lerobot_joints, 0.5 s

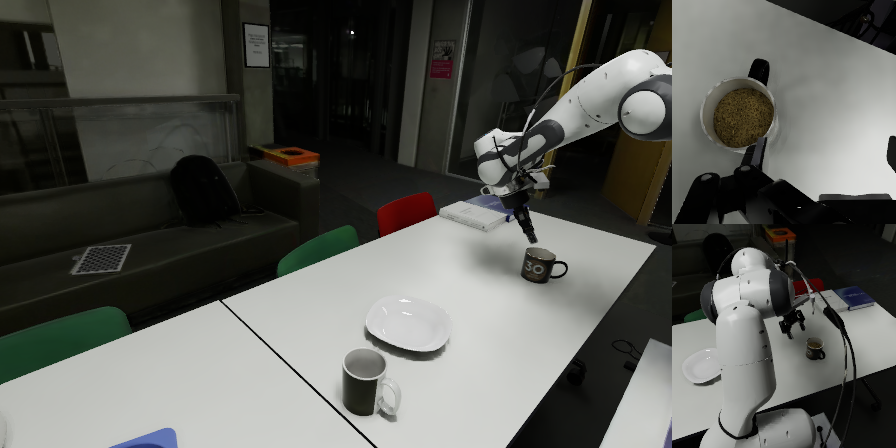R joints -7 33 -19 -96 -16 105 -46, 490 -323 172, -49 -24 -84, -45 89 1, 86. Camera 148 823 629, 67 -64 -39, -68 -73 3
{"j1.pos": -7.3, "j2.pos": 32.8, "j3.pos": -19.3, "j4.pos": -95.6, "j5.pos": -15.5, "j6.pos": 105.3, "j7.pos": -45.6, "grip.pos": 100}

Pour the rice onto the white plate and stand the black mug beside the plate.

{"j1.pos": -9.1, "j2.pos": 43.8, "j3.pos": -19.9, "j4.pos": -82.6, "j5.pos": -16.8, "j6.pos": 102.6, "j7.pos": -49.0, "grip.pos": 100}
